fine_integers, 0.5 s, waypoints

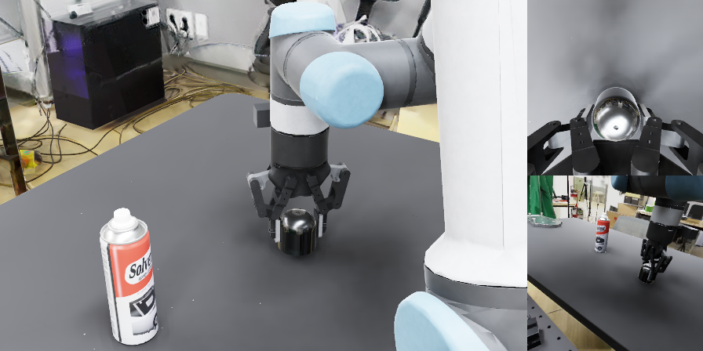R 455 -163 37, -1 0 -100, -64 -77 0, 48. Camera 10 475 535, 55 -69 -47, -78 -62 0
45550,-16347,3713,29540,-10683,-120,4845

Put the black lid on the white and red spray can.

47220,-7902,12214,29534,-10678,-72,864
